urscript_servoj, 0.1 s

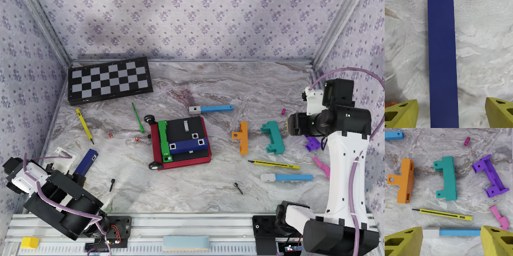R joints -11 65 79 -76 -6 -11, 242 -334 259, 47 0 -88, 1 -100 0, 51. L joints 57 70 34 -51 30 81, 164 413 53, 45 -21 -87, -40 -92 1, 57. Camera -170 -2 953, 50 0 -86, 0 -100 0
servoj([-0.1928, 1.1345, 1.3768, -1.3297, -0.1009, -0.1886]) # right
rq_move(114) # right
servoj([0.9974, 1.2160, 0.6018, -0.8824, 0.5266, 1.4109]) # left
rq_move(97) # left

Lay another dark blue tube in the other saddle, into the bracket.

rq_move(112) # right
servoj([0.9632, 1.2653, 0.5532, -0.7428, 0.5199, 1.3596]) # left
rq_move(95) # left
